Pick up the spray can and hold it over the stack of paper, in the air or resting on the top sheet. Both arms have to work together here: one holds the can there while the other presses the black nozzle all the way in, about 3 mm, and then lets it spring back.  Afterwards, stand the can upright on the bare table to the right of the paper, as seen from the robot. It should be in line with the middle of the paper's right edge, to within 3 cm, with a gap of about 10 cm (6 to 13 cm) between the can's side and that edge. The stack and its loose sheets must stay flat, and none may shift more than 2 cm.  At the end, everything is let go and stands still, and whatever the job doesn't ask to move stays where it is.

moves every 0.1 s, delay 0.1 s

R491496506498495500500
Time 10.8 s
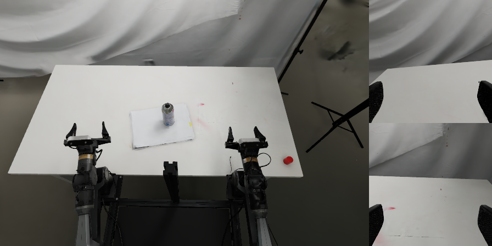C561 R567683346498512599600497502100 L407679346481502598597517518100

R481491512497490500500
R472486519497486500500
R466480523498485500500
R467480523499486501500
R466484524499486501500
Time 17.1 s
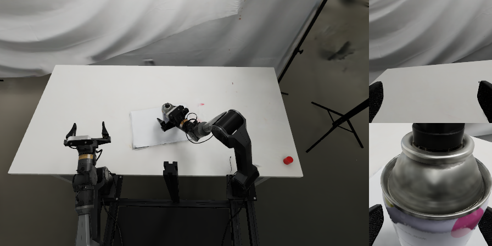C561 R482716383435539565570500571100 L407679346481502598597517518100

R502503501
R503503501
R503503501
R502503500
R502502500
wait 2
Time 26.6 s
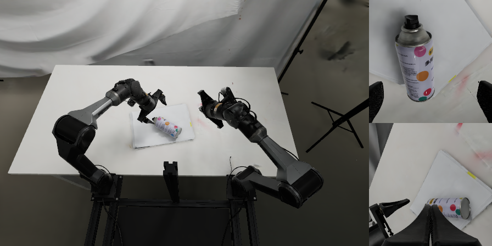C561 R524673362464575555551566444000 L476702371536593503553476581099

R505494494496504503500 L510507489490499501500
R504494495497504502500 L508505489492499501500
R503494495498503502500 L507505489492499501500
R503494495498504502500 L508505489492499501500
R502494494498503502500 L507505489492499501500
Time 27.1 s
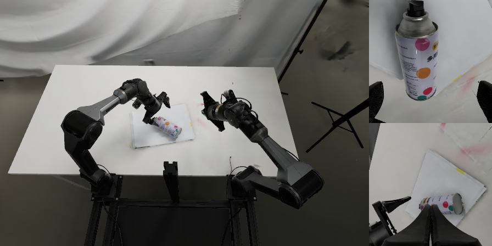C561 R526674360466578552547562438000 L479705370535593497551484584099

R502494494497503502500 L507505489493500501500
R503494495498503502500 L507505489493500501500
R502493496 L506503490493500500500
R500493497 L504501490495500500500
R500493498 L502499491496500500500
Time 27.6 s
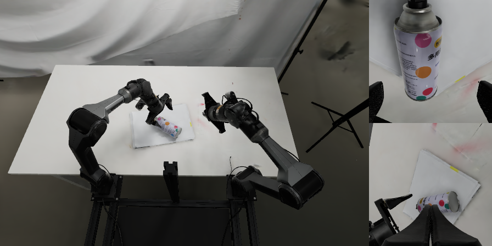C561 R527674358468580550545560433000 L482707370535593492550489586099

R500493498 L501499491497500501500
R500493498 L500499491497500501500
R500493499 L500499492497501500500
R499494499 L500499493
R499496500 L500499495
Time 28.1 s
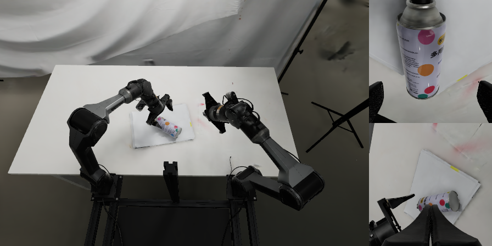C561 R528673358467580551544560434000 L482708368535593490550491586099

R499497500 L499499497
L499499498
hold
hold
hold
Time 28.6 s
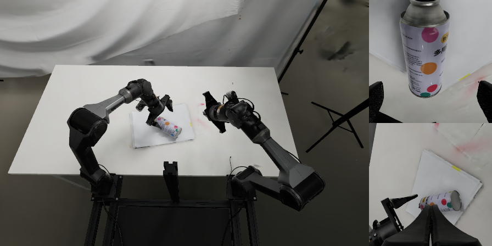C561 R528672358467579551544561434000 L482707368535593489550492586099

hold
L504511498499500501500
L508523496498501502500
L509532496498502502500
L508535498
L506532501499501501500
L505525502
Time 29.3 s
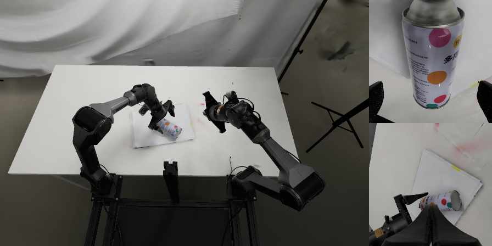C561 R528672358467579551544561434000 L484715365532593485552496585099

L504521503
L503519503
L502517503
L501516502
L501516502
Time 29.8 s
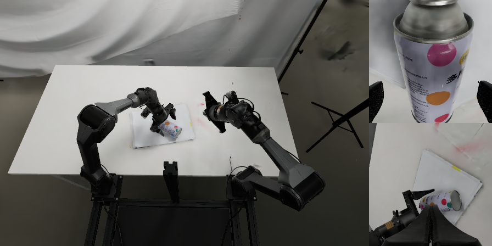C561 R528672358467579551544561434000 L485722365532593484553496585099

L501516502
L501515503
L501512503
L501509503
L501508502
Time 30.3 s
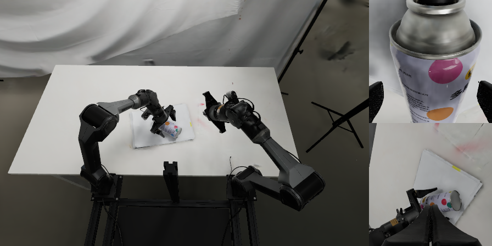C561 R528672358467579551544561434000 L485725365532593484553496585099

L501507502
L501507502
L500505502
L500503501
hold
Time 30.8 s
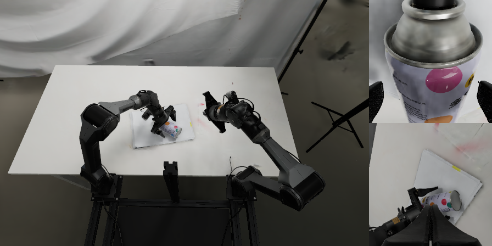C561 R528672358467579551544561434000 L485726365532593484553496585099

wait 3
L500503500
L500506501
L501505501500500500460
L501503501500500500460
L500500501500500500460
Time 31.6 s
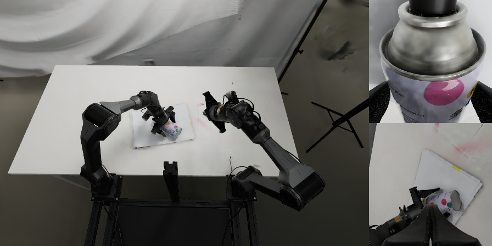C561 R528672358467579551544561434000 L485728365532593484553496585076

L500500500500500500460
L500499500500500500460
L500499500500500500460
L500499500500500500460
L502495502
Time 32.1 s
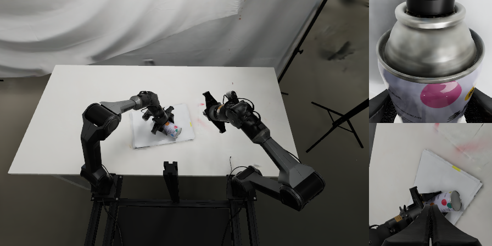C561 R528672358467579551544561434000 L485728365532593484553496585060

L503491504
L505487506
L507483507
L506484506
L504487504
L502490502
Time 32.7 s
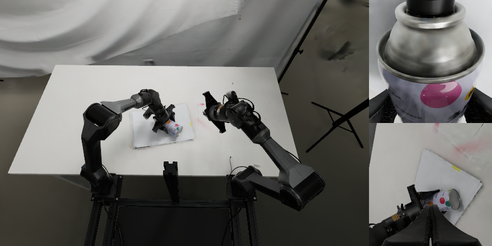C561 R528672358467579551544561434000 L487726367532594484552496585060

L501491502
L502491502
L502492502
L501494502
L501495501
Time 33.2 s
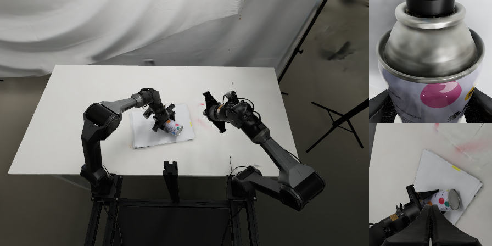C561 R528672358467579551544561434000 L487725367531594484553497585060

L501496501
L501497501
L500498501
hold
hold
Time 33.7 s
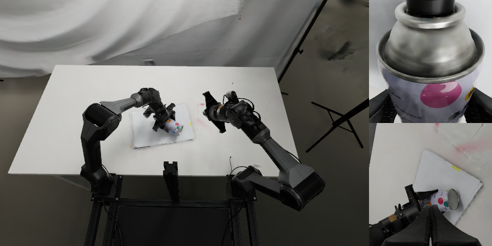C561 R528672358467579551544561434000 L487724367532594485553496585060

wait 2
L500494500505503499490
L500489501511506499490
L500484501517510499490
L500484502521512499490
L500484503522513499490
L500485504523513499490
